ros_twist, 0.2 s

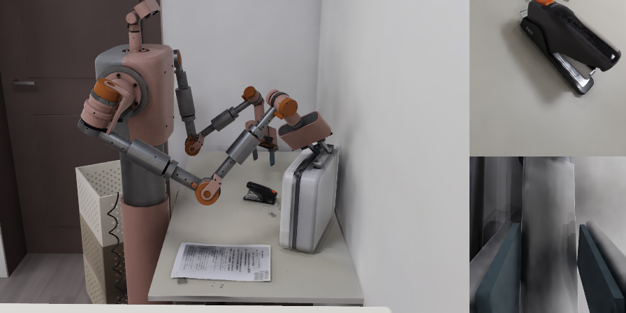R 631 -97 292, 54 45 -71, 84 -23 49, 25. L 424 256 125, 14 -77 -62, -77 -48 42, 78. Camera 518 -1776 879, -10 93 -34, 99 10 0

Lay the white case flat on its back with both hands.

right_twist: {linear: {x: 0.000, y: 0.000, z: 0.000}, angular: {x: 0.00, y: 0.00, z: 0.00}}
right_gripper: {position: 0.000}
left_twist: {linear: {x: -0.036, y: -0.066, z: 0.120}, angular: {x: -0.68, y: -0.73, z: -0.21}}
left_gripper: {position: 0.078}
